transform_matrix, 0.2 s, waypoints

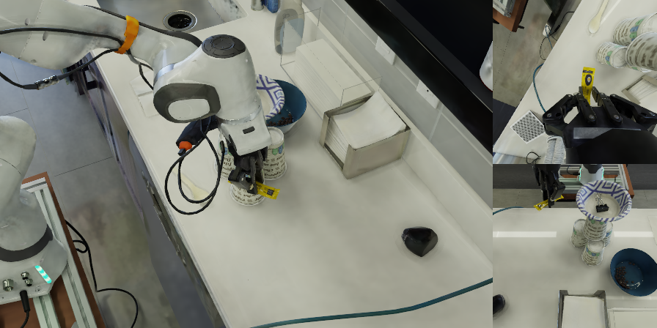R 466 -196 194, 12 -14 -98, 77 64 1, 24. Camera 112 -854 1158, 29 57 -77, 90 -44 2
matrix: -0.627 0.770 0.121 0.466 0.757 0.638 -0.136 -0.196 -0.182 0.006 -0.983 0.194; gripper: 0.024

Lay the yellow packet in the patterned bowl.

matrix: -0.536 0.840 0.090 0.475 0.827 0.543 -0.145 -0.131 -0.171 -0.003 -0.985 0.298; gripper: 0.000
